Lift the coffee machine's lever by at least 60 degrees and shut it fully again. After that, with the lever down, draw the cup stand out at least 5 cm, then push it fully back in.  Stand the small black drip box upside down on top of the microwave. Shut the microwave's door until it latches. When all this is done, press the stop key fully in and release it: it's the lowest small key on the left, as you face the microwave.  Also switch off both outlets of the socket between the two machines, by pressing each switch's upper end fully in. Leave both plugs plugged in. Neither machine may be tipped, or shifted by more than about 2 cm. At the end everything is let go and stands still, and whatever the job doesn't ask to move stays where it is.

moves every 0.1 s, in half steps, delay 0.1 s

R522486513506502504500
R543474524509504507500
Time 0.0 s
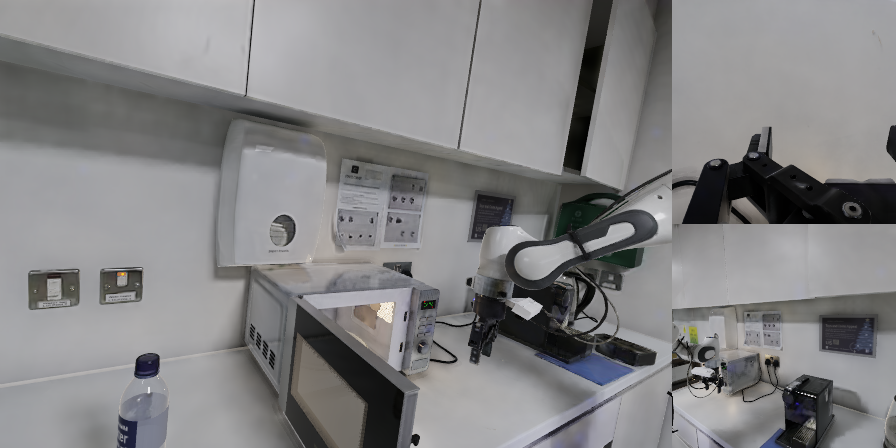C505 R598596451496600495433494426088e691486388

R566460539515506511500
R585450544520506514500
R597446546524504517500
R578458530520502512500
R579460528520502512500
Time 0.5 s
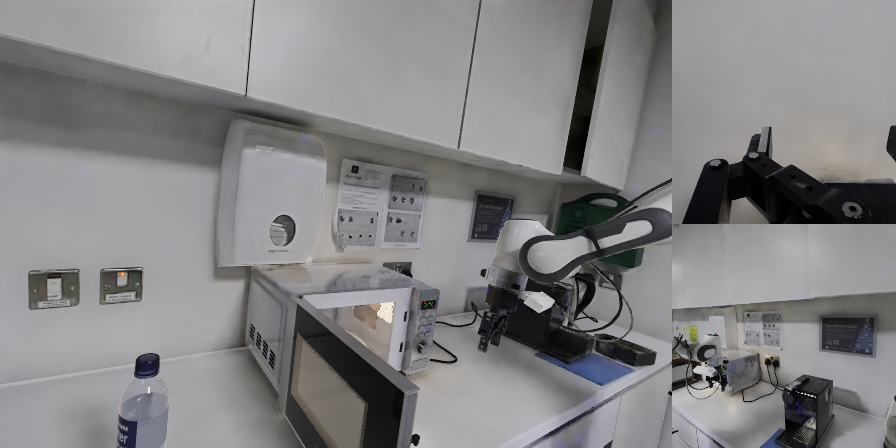C505 R607589458490600501430494428088e697487382

R580460531521502511500
R588456539524502512500
R574466532519502510500
R576464531520502512500
R579462532521502511500
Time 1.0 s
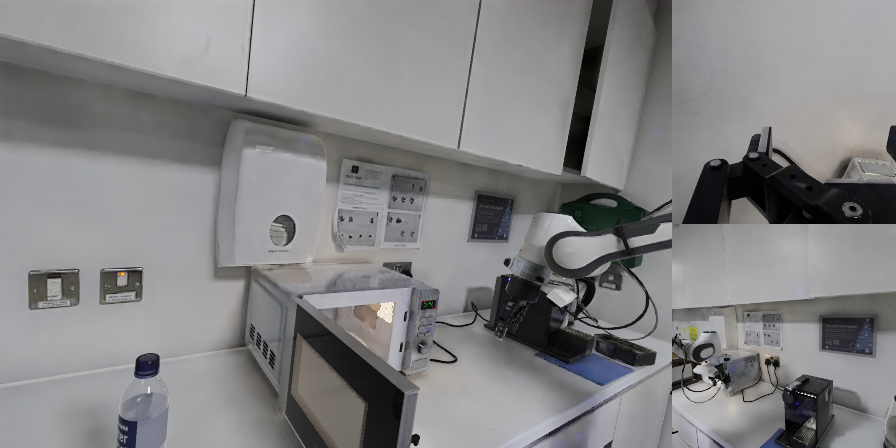C505 R618582464484598511429496430088e707490371

R588456539522502513500
R572466530519502510500
R573464530520502512500
R576462531521502511500
R585458538524504512500
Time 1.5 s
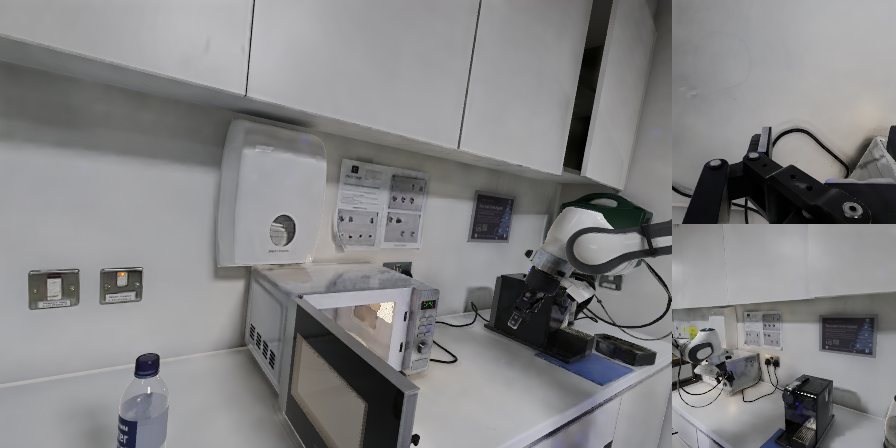C505 R629575470478595520427497432088e714495363

R571468529519502510500
R573466528519502510500
R573464530521502511500
R583458537524502512500
R568468527519502510500
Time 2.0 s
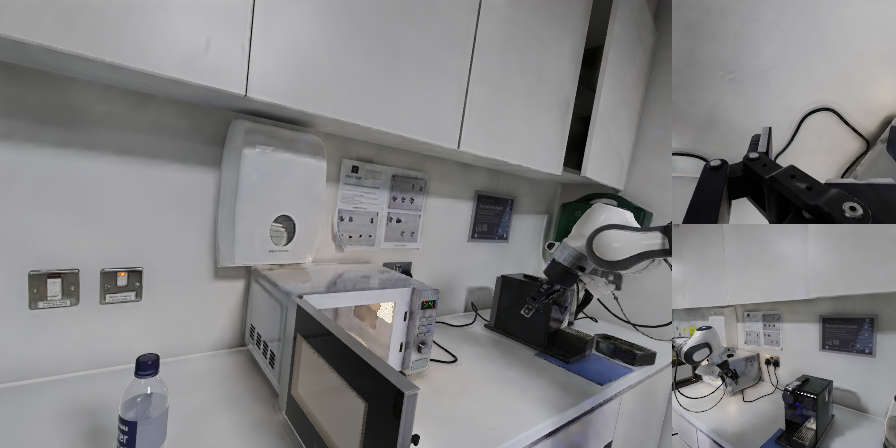C505 R641568477472591530425498434088e718500355

R570468527519502510500
R572466530521502509500
R581460538523504510500
R566470526518502508500
R568468526518502508500
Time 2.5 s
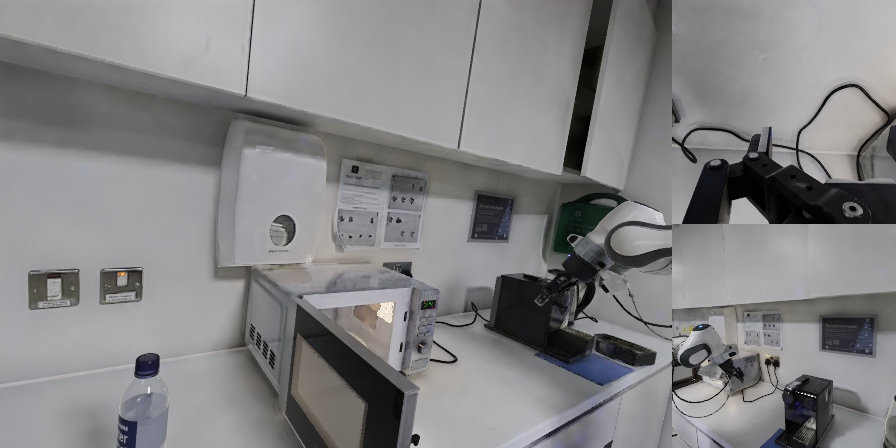C505 R652561484467586539423499437088e721505349

R569466529521502509500
R578460536521504511500
R564470527518502508500
R566470528518502508500
R570466533520504507500
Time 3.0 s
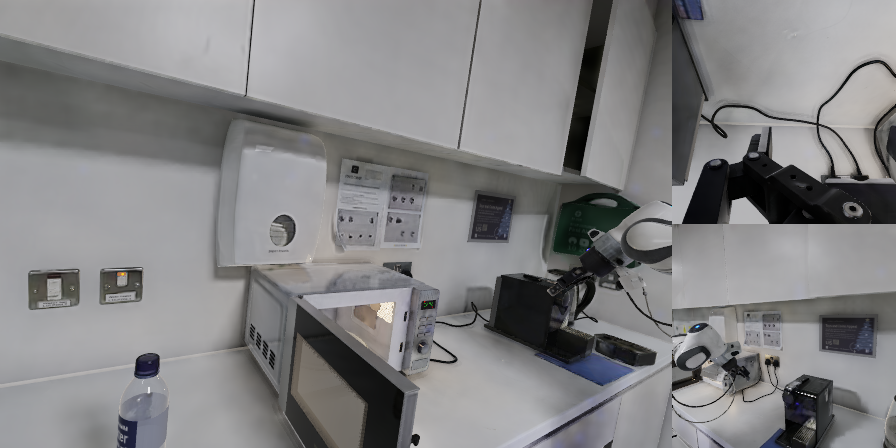C505 R663555490462579548421499439088e723508346

R580462540521504509500
R565470531517502506500
R567470534517502506500
R571470541517502506500
R581468550518504508500
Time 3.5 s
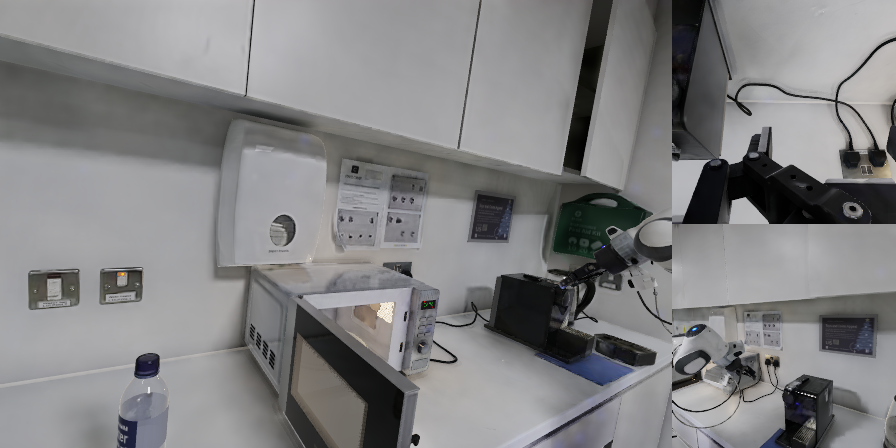C505 R674549496459572556419499441088e725510345

R566474539515502505500
R565480546515502505500
R565482552515502505500
R572484565515502507500
R555488554512500504500
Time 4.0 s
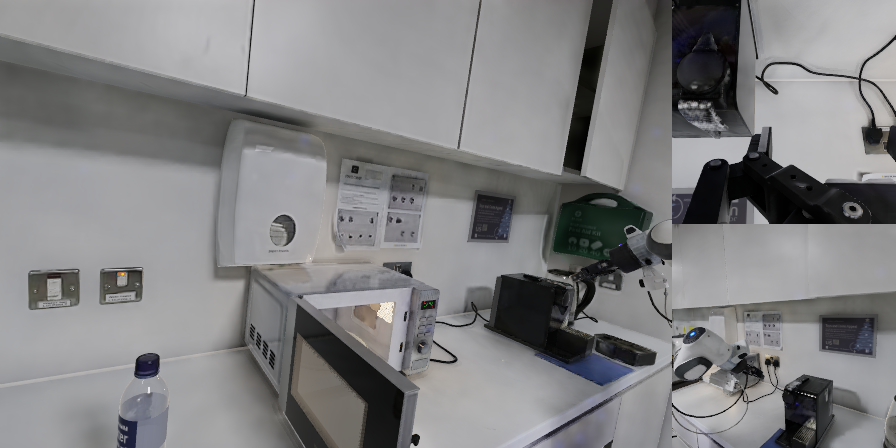C505 R687545503457564564417499444088e728511346

R554490558512500504500
R557492564513500506500
R563492570513502506500
R553494559510500505500
R547494555510500505500
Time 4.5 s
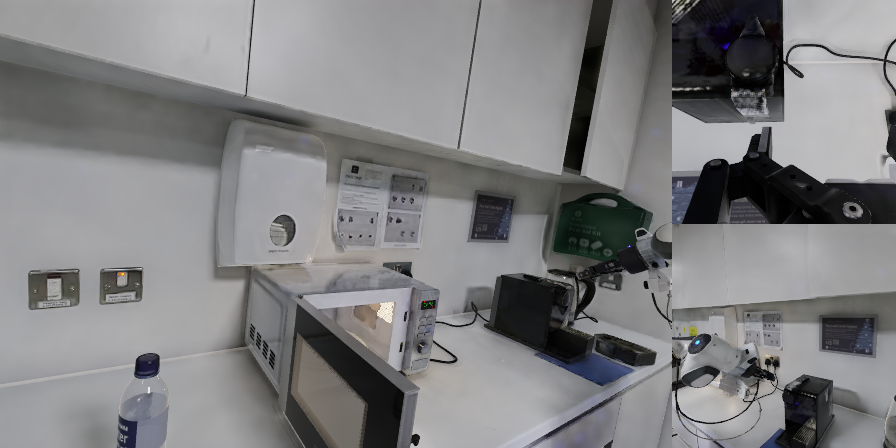C505 R698544513455557569416499446088e733510352

R540494549510500503500
R537494546510500503500
R533496541508500503500
R527496537508500503500
R523496532507500502500
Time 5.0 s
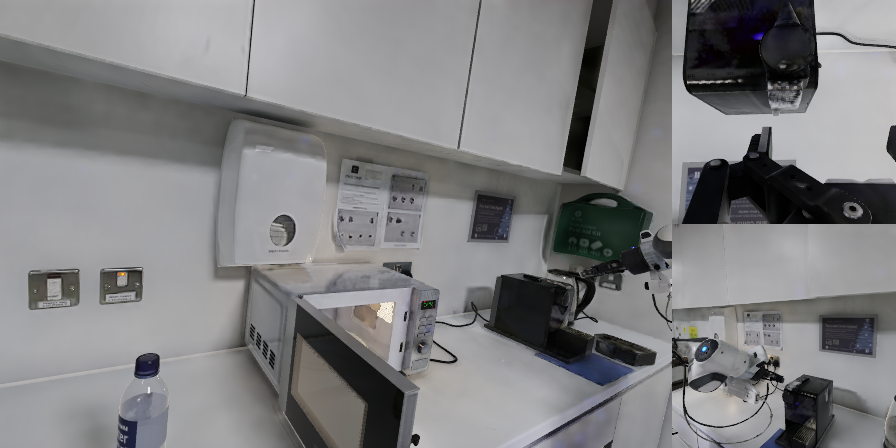C505 R705543519455553571415499447088e737510357

R520496529507500502500
R519496527
R519496527
R521496526
R516498524
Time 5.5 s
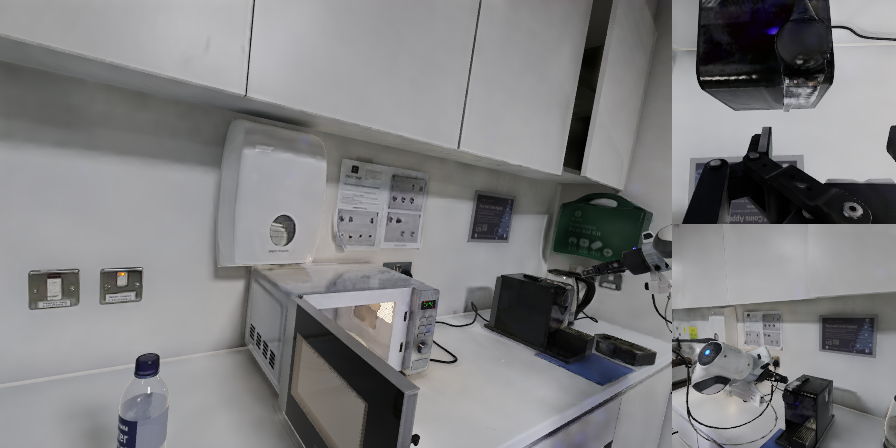C505 R708543522454551573415499448088e739510359

R512498519
R506500515
R505500513
R505500513
R505498513
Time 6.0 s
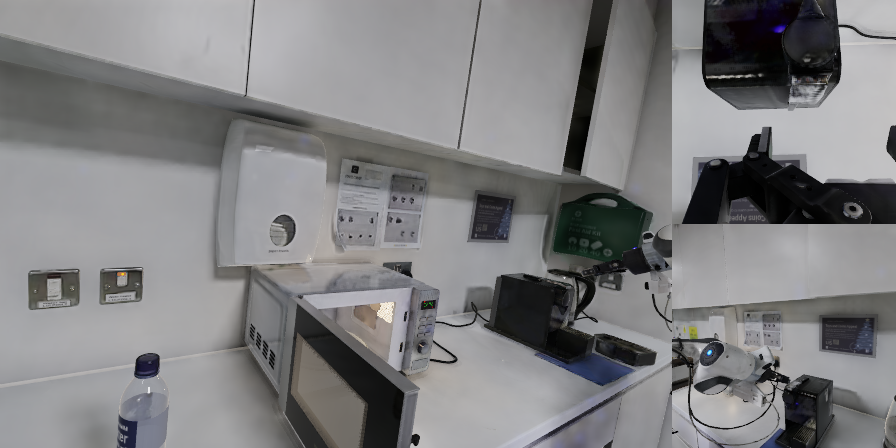C505 R709543523454551573415499448088e740509361

R504498511
R503500507
R501500504
hold
hold
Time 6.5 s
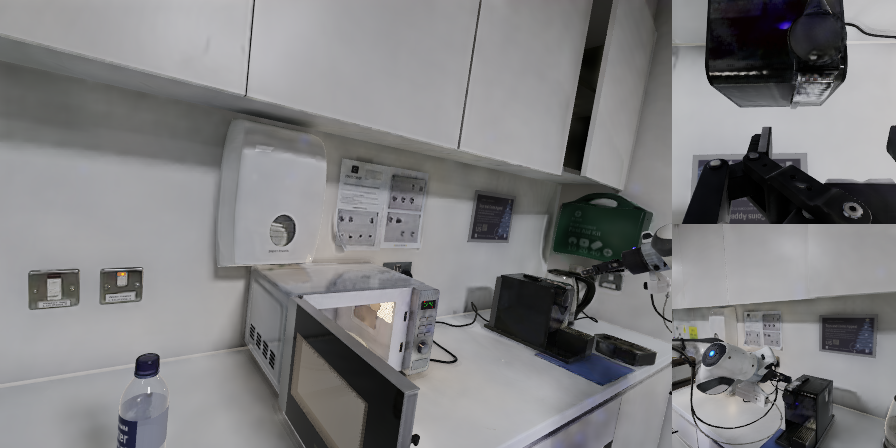C505 R709543525454551573415500447088e741509362

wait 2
R493512509503500501492
R487522522503500501492
R477540535501500502480
R471550541500498500486
R472548539500500500489
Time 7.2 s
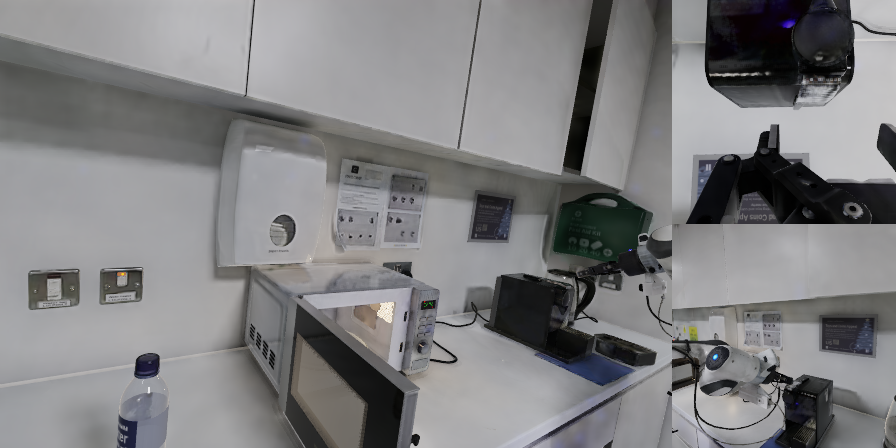C505 R708545528454549574415500447071e742509366

R475542535499500498490
R481532529499500498491
R485524523499500498493
R490518519
R492514518
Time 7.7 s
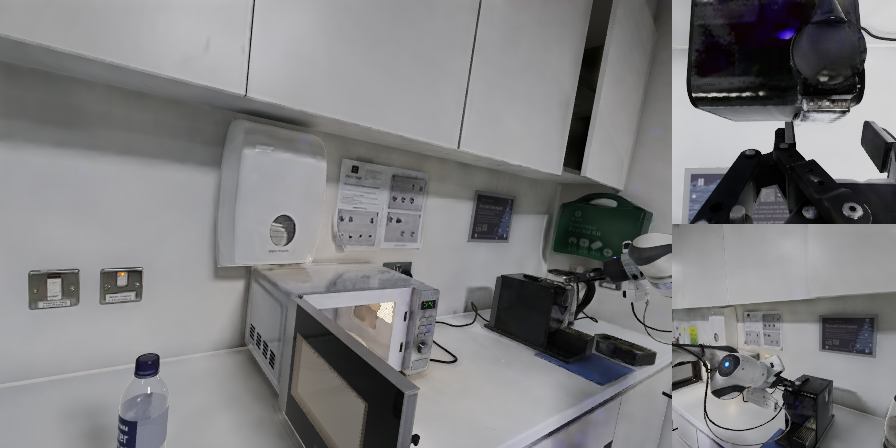C505 R704552534454550573415500447056e744507375

R493512515
R493512515
R493512515
R494510513
R495506510
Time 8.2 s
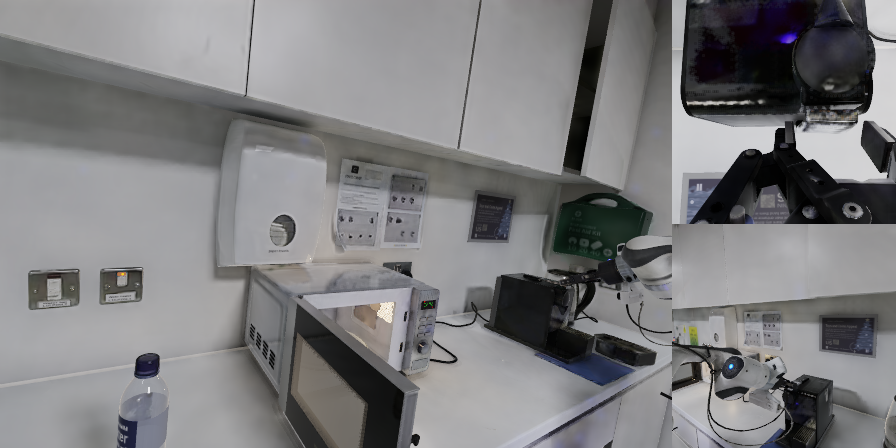C505 R702555537454550574415500447056e744506378

R498502505
hold
hold
hold
R501500502501500502460
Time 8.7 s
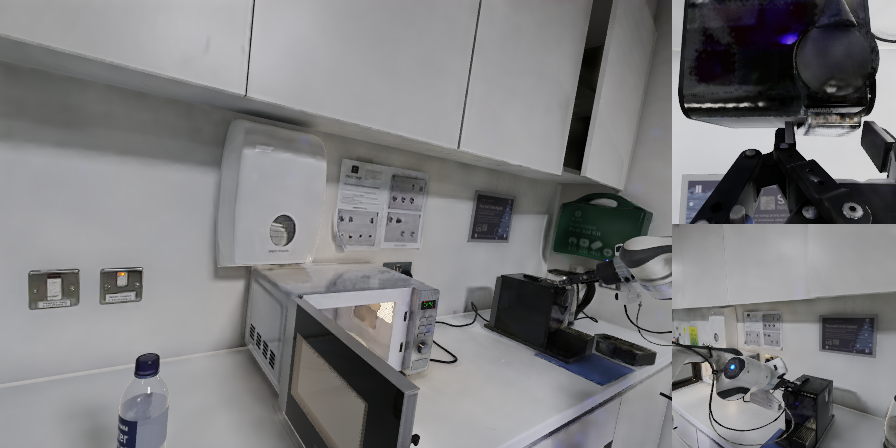C505 R702555538454550574415500447056e745506380

R498500501500500500460
R498500501500500500460
R498498501500500500460
R502498499500500500463
R502498499500500500463
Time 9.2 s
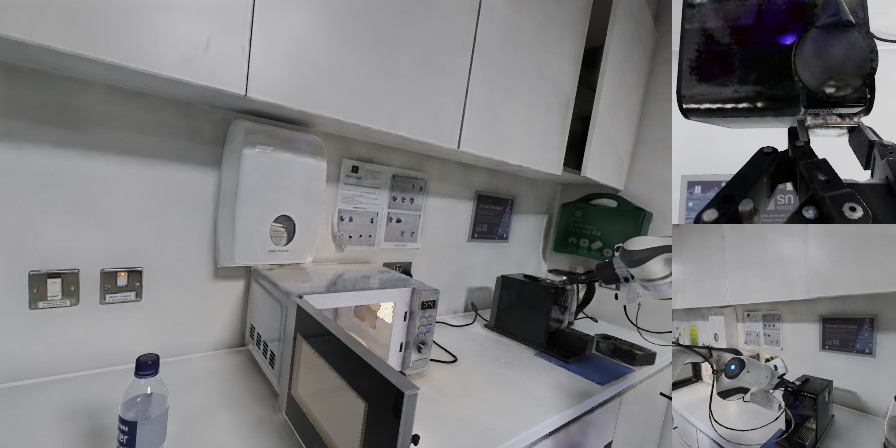C505 R702555538454550573415500447037e745506380

R502498499500500500463
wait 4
R501480502497500499490
R500464506495500498490
R498454507486500492490
R497446510480502486490
R494442513471504481490
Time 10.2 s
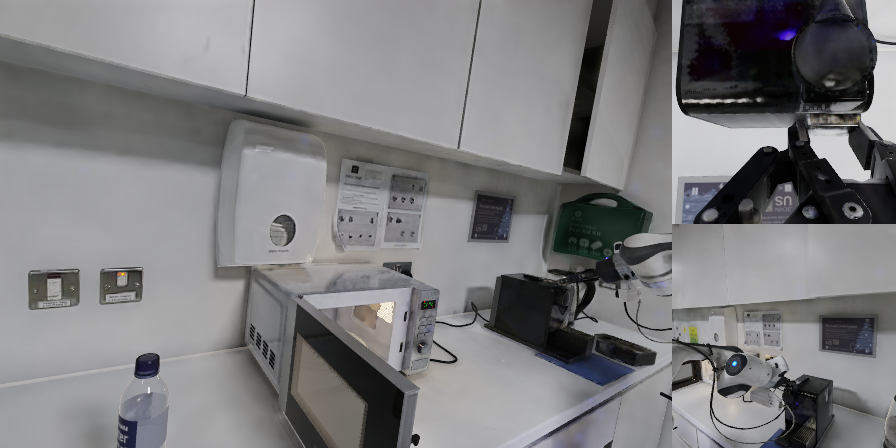C505 R701554538454553571416500445038e742504380

R493444515467506476490
R490448519463506476490
R488450520462506474490
R483454524462506474490
R482456526462506474490
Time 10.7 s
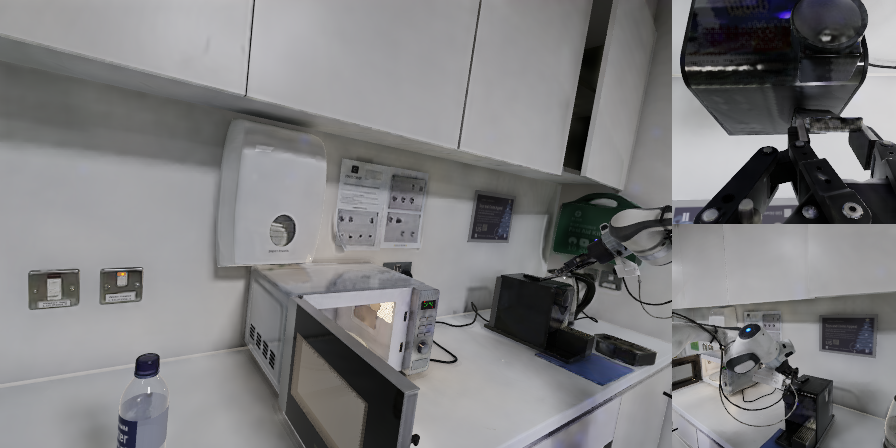C505 R700546540461571559416500445038e727494385

R477462530462504474490
R476468533465504475490
R477472530475504480490
R477478530478504483490
R477484528481504484490
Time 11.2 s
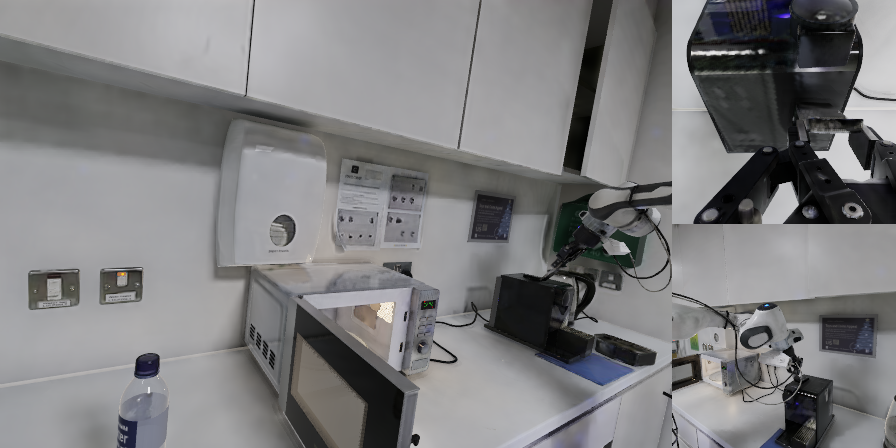C505 R698543543472586542416500445037e713488396

R478490526480504486490
R479494523483506489490
R479498523483506489490
R478504521483506489490
R478510521481506490490
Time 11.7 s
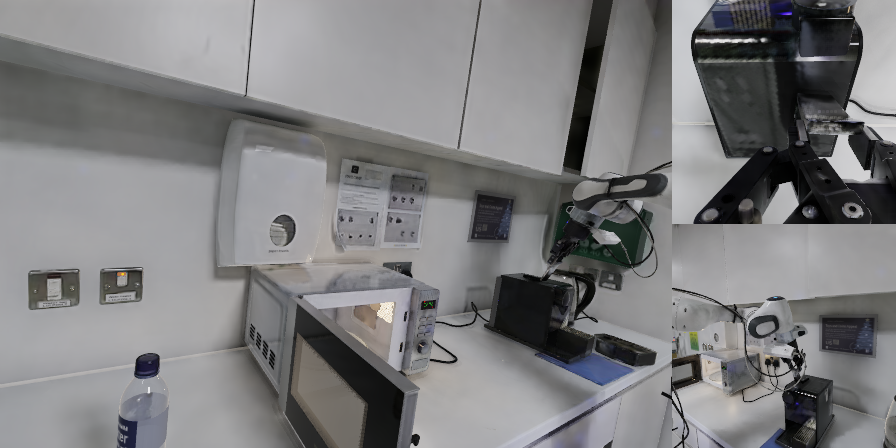C505 R696541546480592533416501445037e704487405

R480510516485504493490
R483512513490504495490
R485514510493504498490
R488514507
R489514504
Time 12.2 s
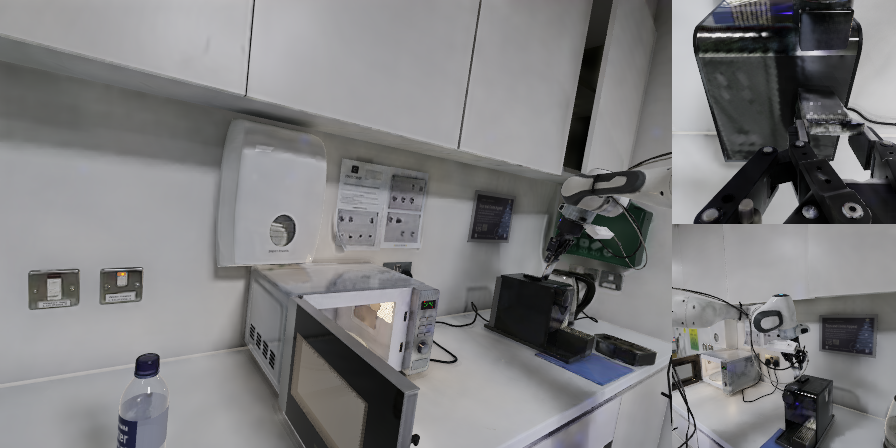C505 R695540548484595528417502445037e697487410

R490516502496506501490
R490516502496506501490
R490516502496506501490
R500516494497506503490
R507518485497506503490
R514522475503506507490
R523524465509504512490
R527528460517504517490
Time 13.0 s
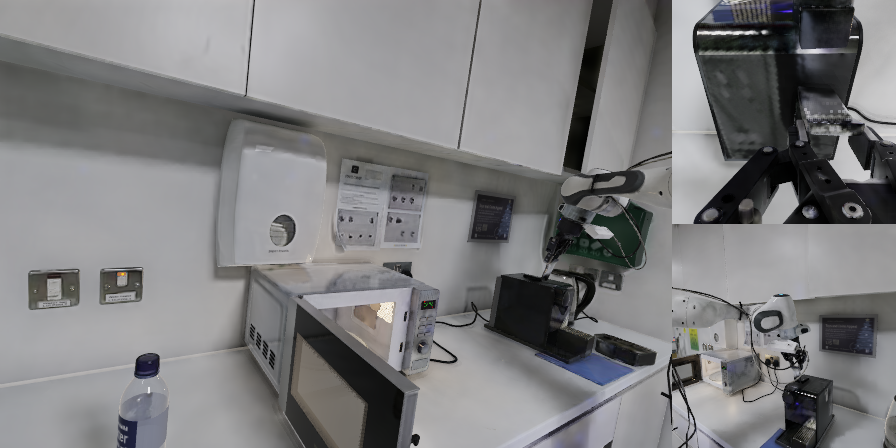C505 R695540548483594528417501445037e698487410

R532530454522506519490
R533536451525506520490
R533540447528506522490
R533548447525506520490
R535554446525506520490
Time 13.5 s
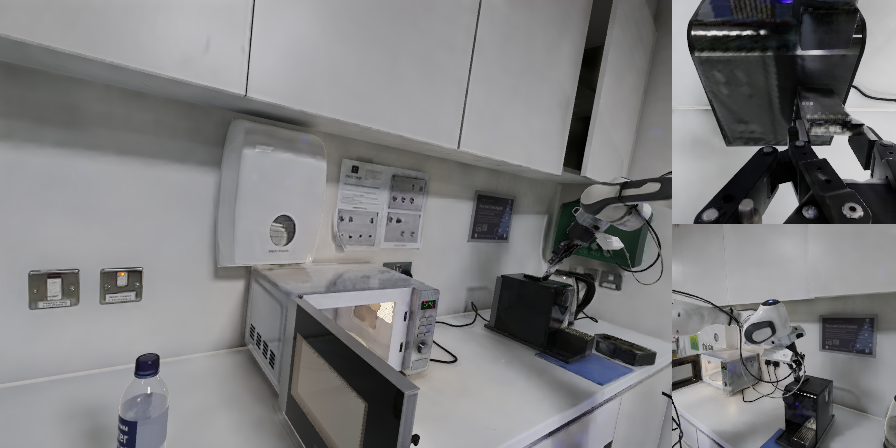C505 R696541546472586543417501445037e711488399

R533560447524504519490
R533568447522504519490
R531574447522504517490
R528580451522504517490
R526584456520502518490
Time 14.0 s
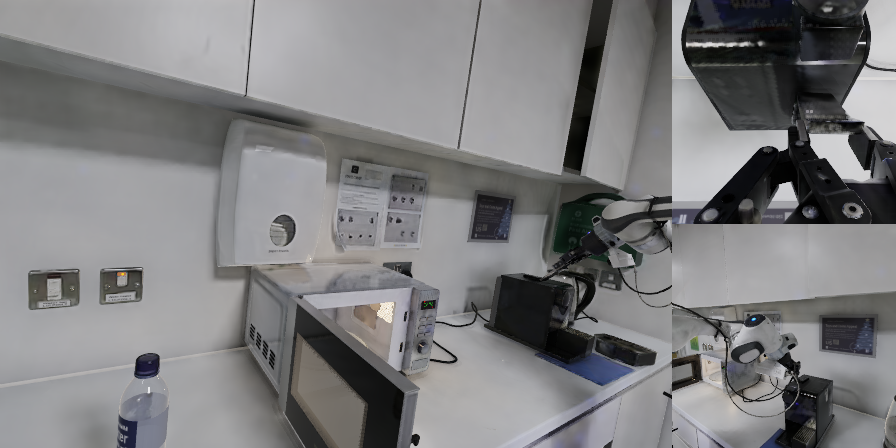C505 R699544542463572559416501446037e725493387

R523588459519502516490
R517588466516502515490
R512582474518502514490
R507572480515500511490
R502560484512500510490
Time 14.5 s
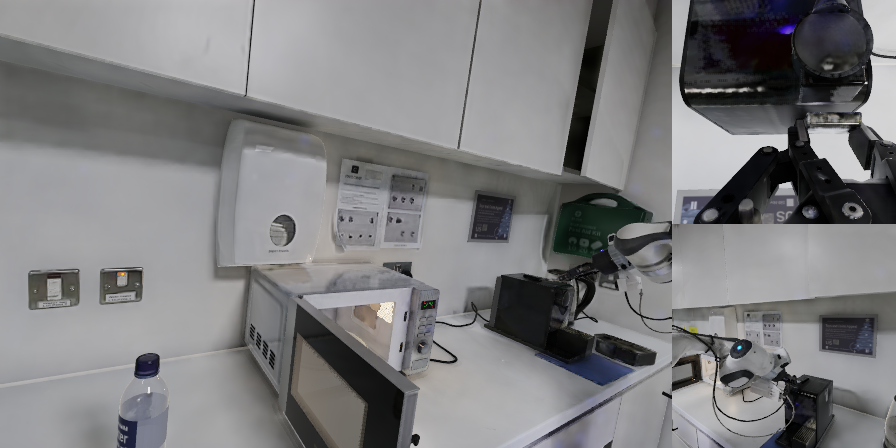C505 R701553538457560568415500447037e736499381

R501552485507500508490
R501548485504498505490
R500552483
R500554483
R499560481
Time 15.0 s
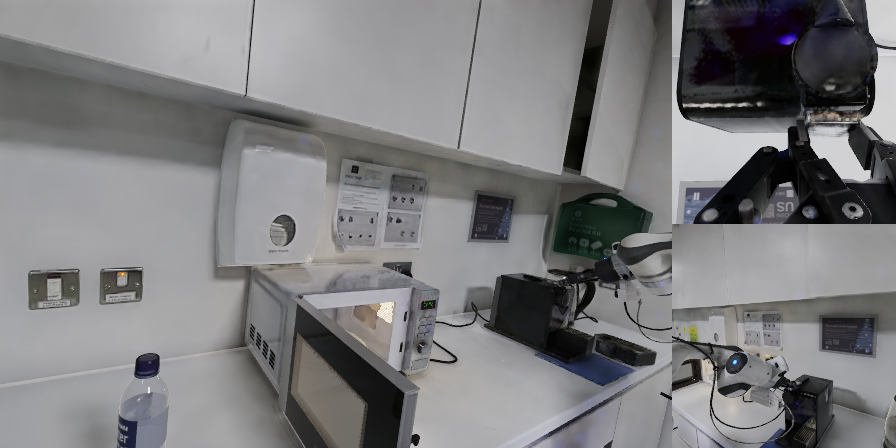C505 R701555538455553572415500447037e742503380

R499566481494498500490
R498568479491498499490
R498568479491498499490
R498568479490498497490
R498568479490498497490
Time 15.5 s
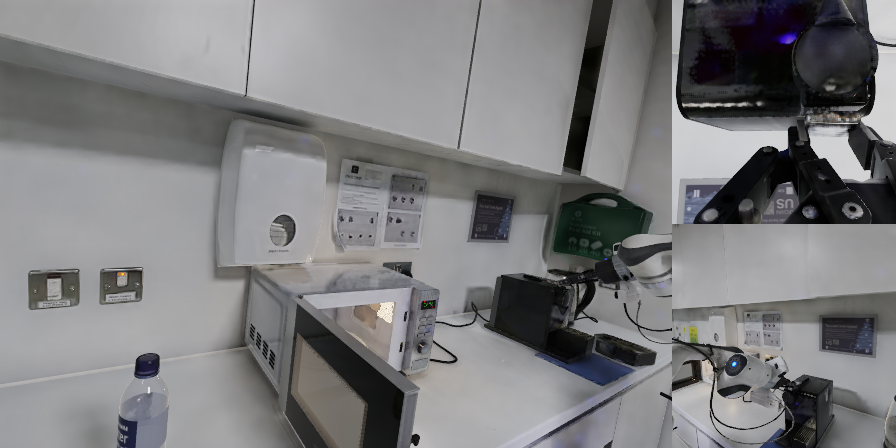C505 R701555538454552572416500447037e743504380

R498568479490498497490
R498568479490498497490
R498568479490498497490
R498568479490498497490
R498568479490498497490
R500554483493500498490
R499540487495500498490
R498524490
R500510494497500499490
R500510494497500499523
R500510494497500499523
R500510494497500499523
R500510494497500499515
R500510494497500499506
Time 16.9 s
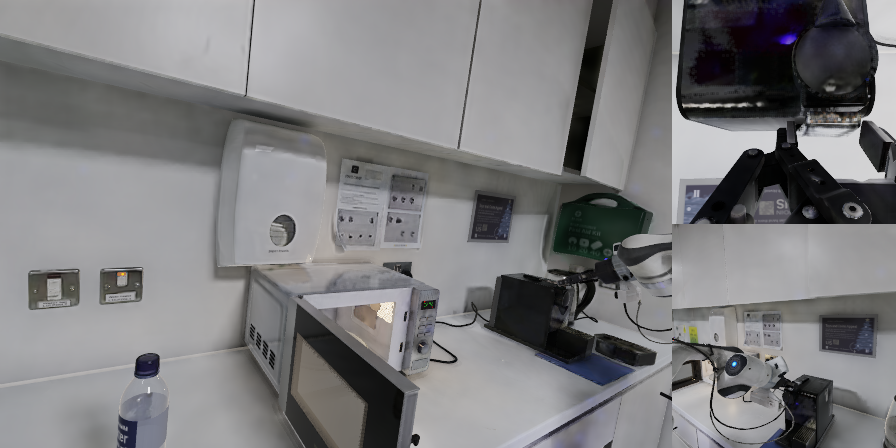C505 R701555538455552572416500447057e743504380

R500508494
R500508494
R500506494
R498504494
R499500496
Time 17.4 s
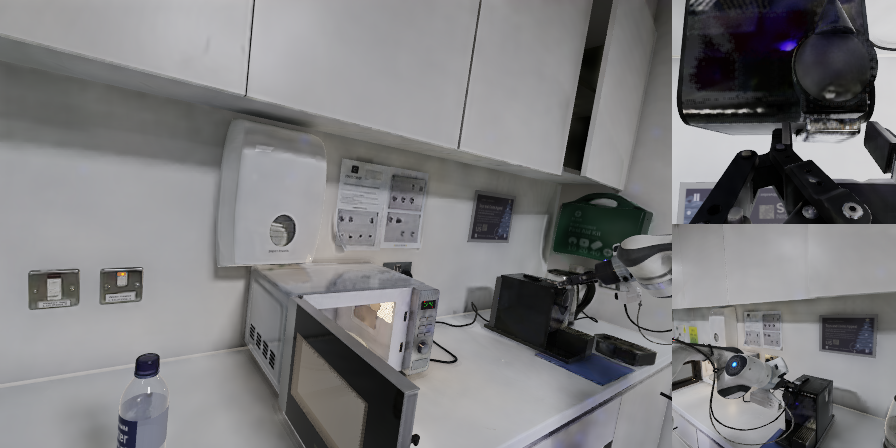C505 R702557537455553572415500447060e742504380

hold
R497496499
R510476481501500502506
R522454462503500501506
R542456443500500500516
R557466431497498499511
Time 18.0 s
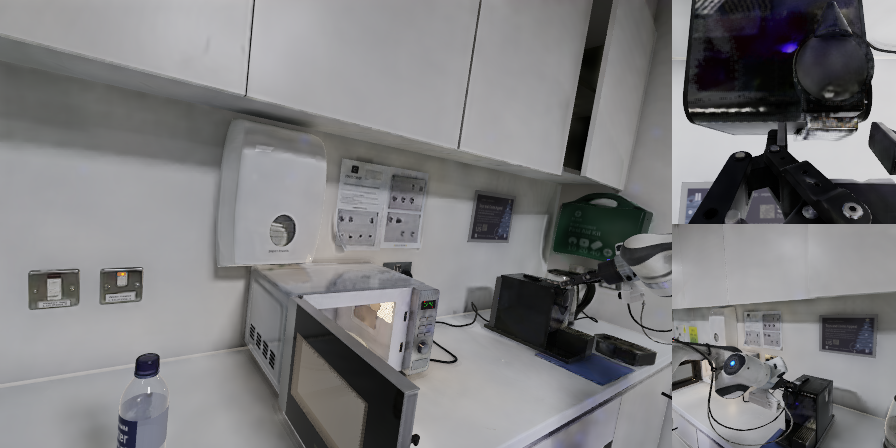C505 R704555535456554572415501447067e741504377

R565482424496498500508
R542488443
R537506452496496500509
R537524458495496498509
R548540458492496495507
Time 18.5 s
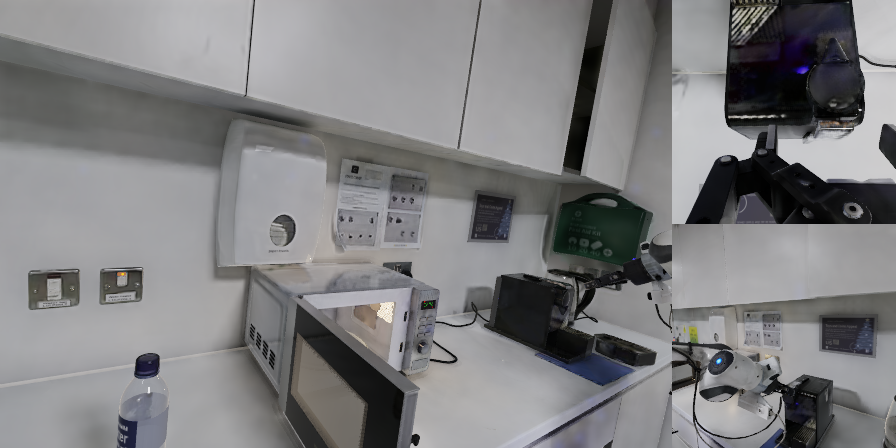C505 R716554525457558569415500447083e739506365

R542532469493496494500
R541546484493494494500
R536560499493494492500
R540576510490494491500
R532562516491494493500
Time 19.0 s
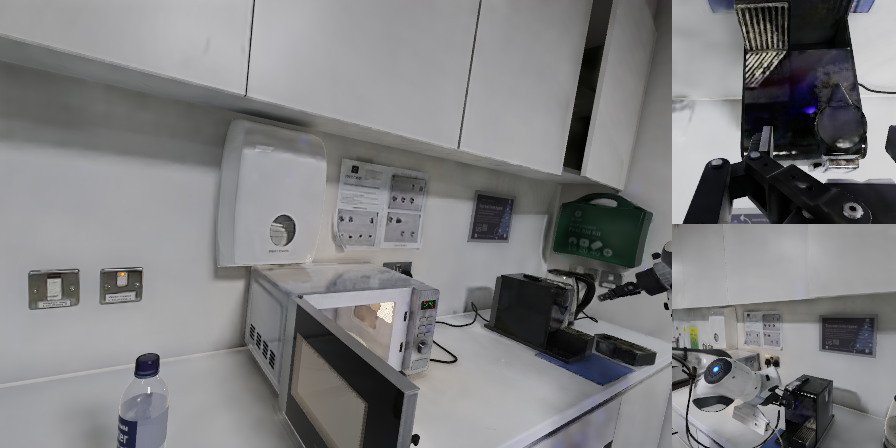C505 R724563519458564565416499446086e738507363

R531564525490494491500
R534568532489494489500
R541578536486494486500
R534562534489496487500
R532564539491496486500
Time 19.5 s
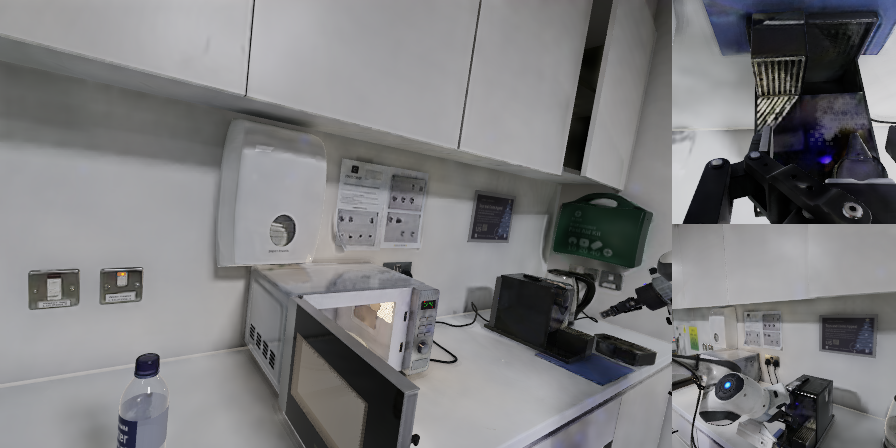C505 R729577520459570559417498445086e739505370

R532568544491496486500
R532576545491496486500
R517576556496498489500
R504570561498500490500
R495558560501500491500
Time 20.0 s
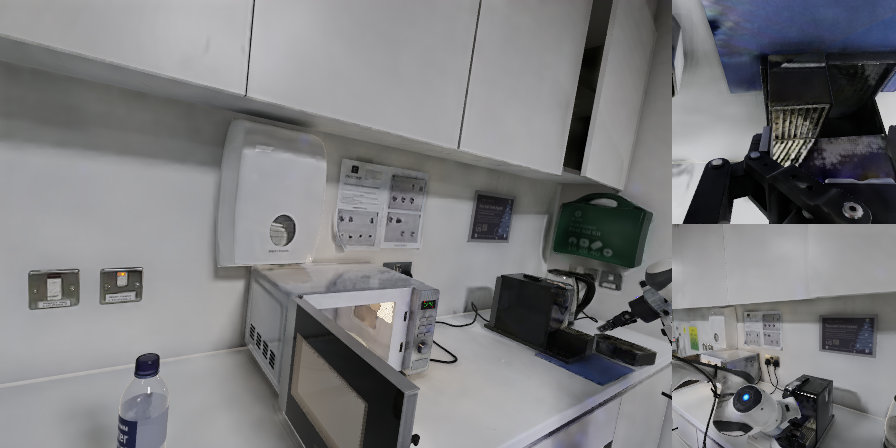C505 R732591525461575553418497443086e741503382

R494546556502500493500
R496536551503500492500
R500528545504500494500
R502520540504500494500
R503516535505500496500
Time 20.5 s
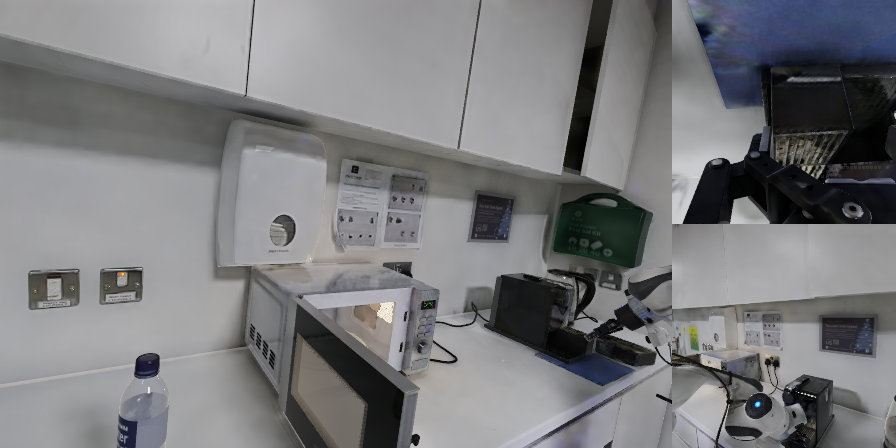C505 R729600531461577551418497443086e743503392

R504512533505500496500
R498516533505500496500
R498514533505500496500
R498512533505500496500
R501508530505500496500
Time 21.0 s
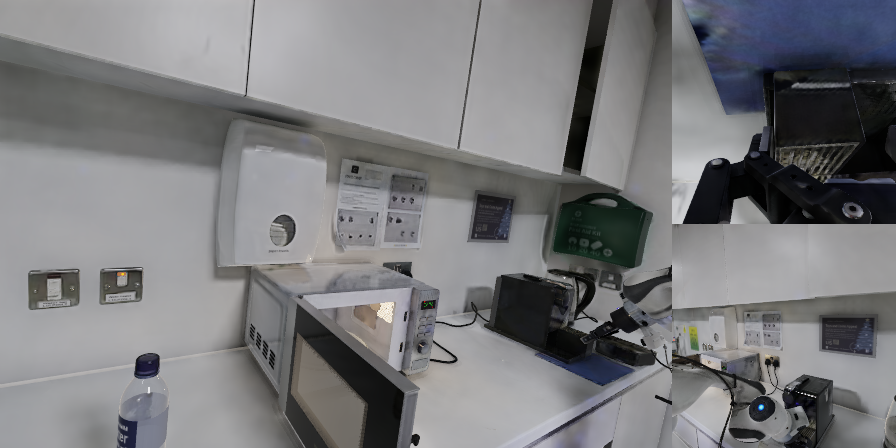C505 R728603533462577551418497443086e744504396

R502504527505500496500
R505500524505500496500
R505498524505500496500
R506496521505500496500
R506496521505500496500
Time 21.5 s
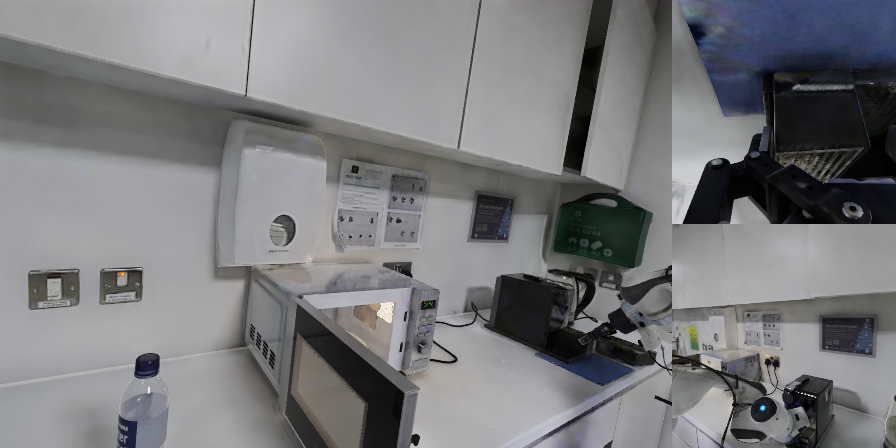C505 R727604534462577551418497443086e745505398

R505496519
R505498513
R503500507
hold
hold
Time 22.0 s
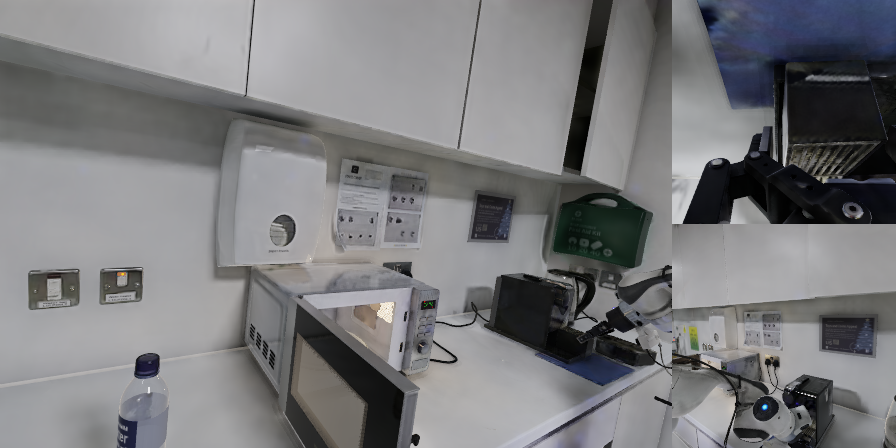C505 R728604537463576553418500443086e745505400

hold
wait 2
R499500498500500500460
R499500498500500500460
R499500498500500500460
R499500498500500500460
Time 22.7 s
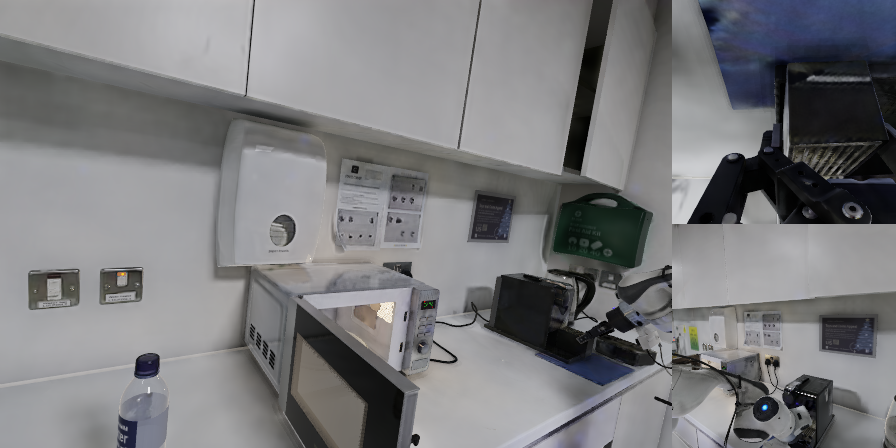C505 R728604537463576553418500443069e745505400

R497500497500500500460
R497500497500500500460
R497500497500500500460
R497500497
R497500497
R497500497
R497500497
R505502485
R514504475
R525504460
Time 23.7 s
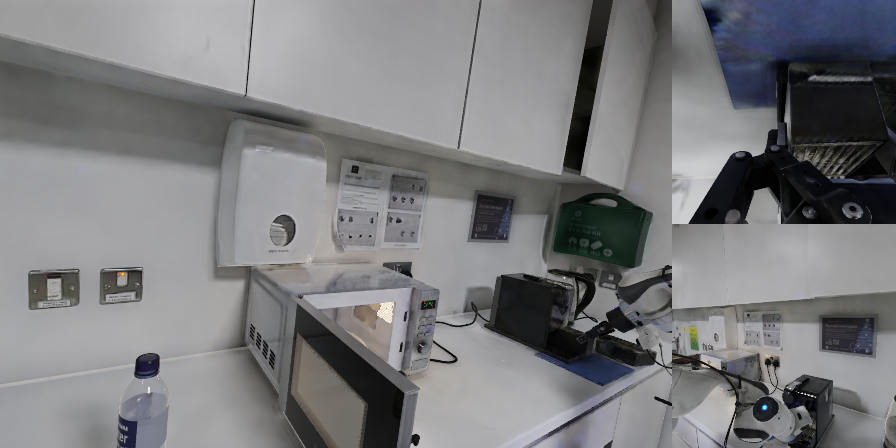C505 R729604537463576553418500443066e745505399

R532504449
R530502454
R528502455
R525502460
R522502464
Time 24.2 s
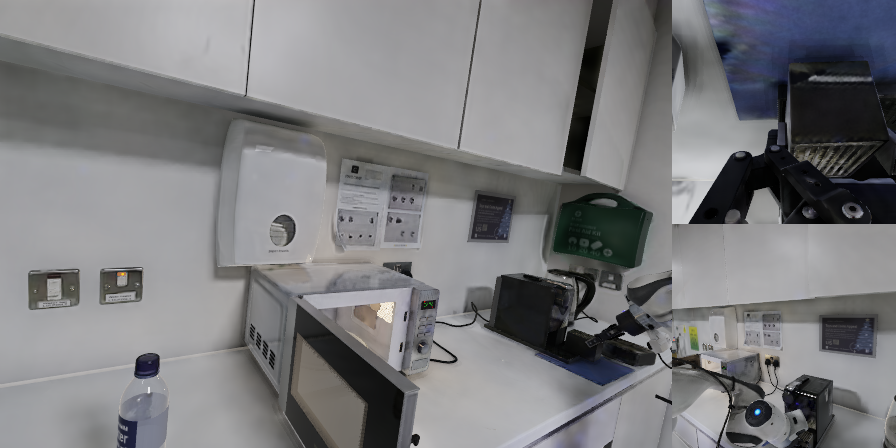C505 R733604531464577553418501443066e744504394

R519502467
R518502469
R517502472
R515502473
R515502473
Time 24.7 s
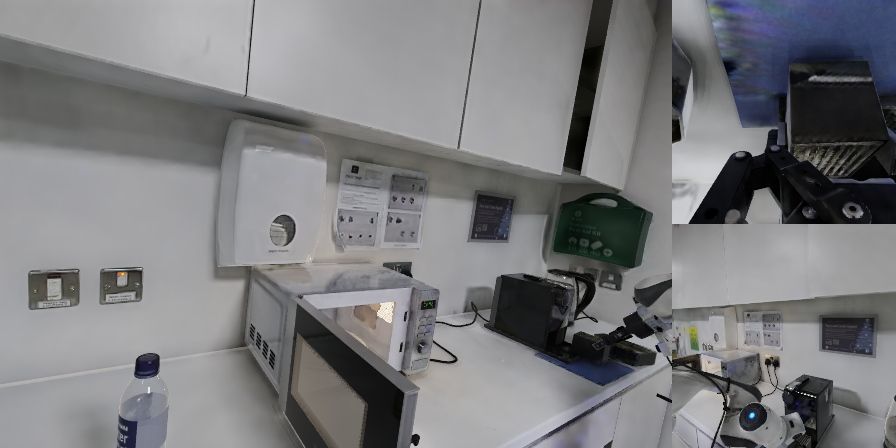C505 R735604527465577553417501444066e744504391

R515502473
R513502478
R510502481
R508502486
R506502487
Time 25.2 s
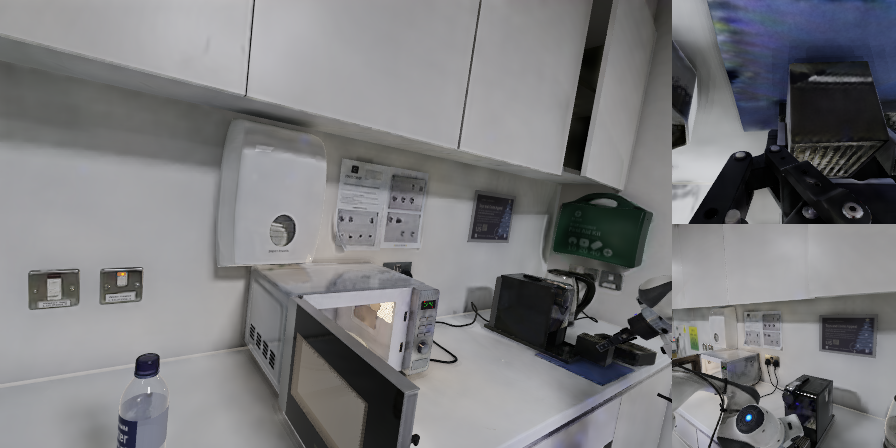C505 R737604525465577553417501444066e744504389

R506502487
R506502487
R505502490
R503502492
R500502496
R500502496
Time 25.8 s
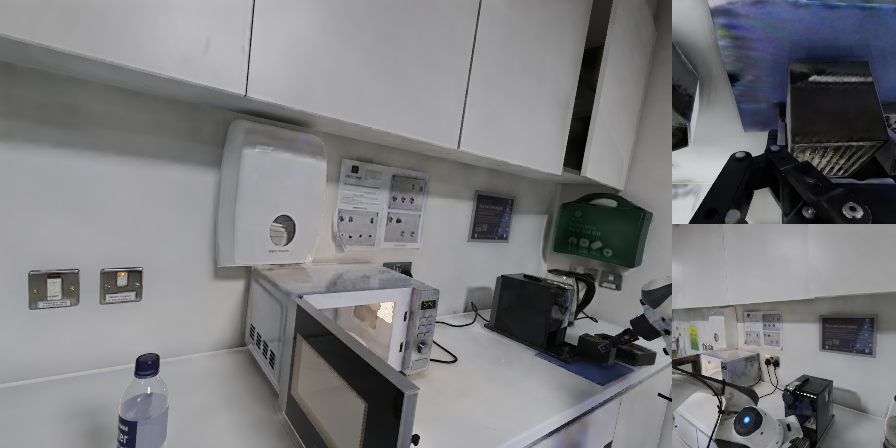C505 R738604524464577553417501444066e744504387

R488498509
R478496521
R466496539
R452494555
R454496554
R451494557500498504490
R452494555
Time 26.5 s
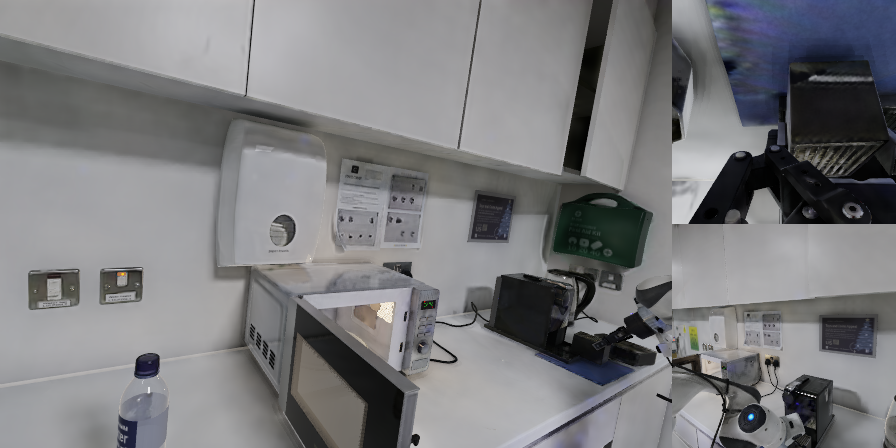C505 R735604528464576554417501444066e745505391

R454494552
R458494546
R460492541
R460490537500498504490
R462490534
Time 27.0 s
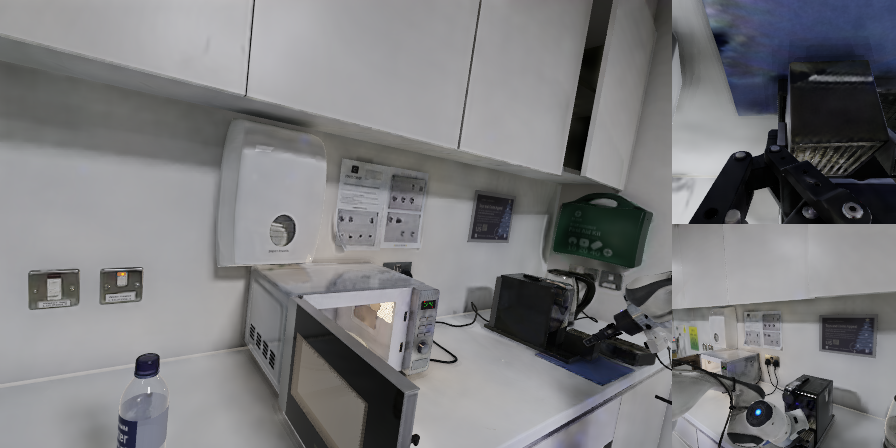C505 R731604533464576554418501443066e746505396

R460488535
R458488535
R456486536501496504490
R459486533
R462486530
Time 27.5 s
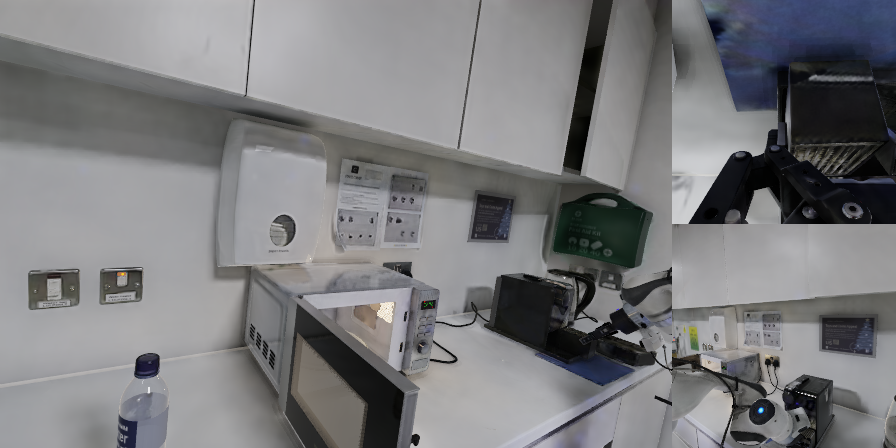C505 R730604535463576554418501443066e746506398

R463486527
R464486524
R464486524
R464486524
R464486524
R464486524
R464486524
R459484528502496506490
R456480532502496506490
R451478534502496506490
R448476537503496507490
R444474539505496507490
